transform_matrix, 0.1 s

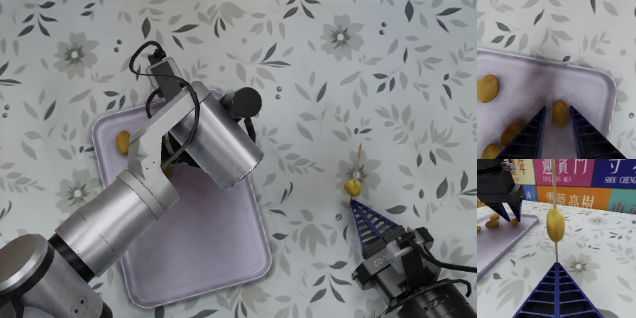R 349 -149 52, 85 49 -19, 50 -87 0, 2. L 476 93 22, 33 16 -93, 43 -90 0, 34. Camera 134 28 1151, 26 -1 -97, -3 -100 0
right matrix: 0.163 0.499 0.851 0.349 0.095 -0.867 0.490 -0.149 0.982 0.001 -0.188 0.052; gripper: 0.002
left matrix: 0.841 0.427 0.332 0.476 0.396 -0.904 0.159 0.093 0.368 -0.002 -0.930 0.022; gripper: 0.034

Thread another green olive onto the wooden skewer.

right matrix: 0.162 0.500 0.851 0.349 0.097 -0.866 0.491 -0.149 0.982 0.003 -0.189 0.052; gripper: 0.000
left matrix: 0.844 0.423 0.331 0.475 0.393 -0.906 0.157 0.091 0.366 -0.003 -0.931 0.018; gripper: 0.036
